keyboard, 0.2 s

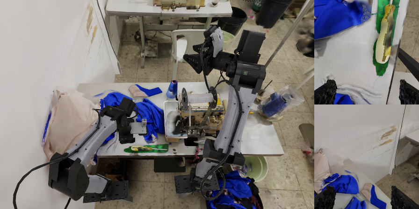R 111 424 466, -77 22 60, 62 3 79, 60. L -141 812 316, 15 99 4, 10 3 -99, 65. Camera 946, -1 85 52, 100 2 0

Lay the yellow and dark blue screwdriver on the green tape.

L> r5 l1
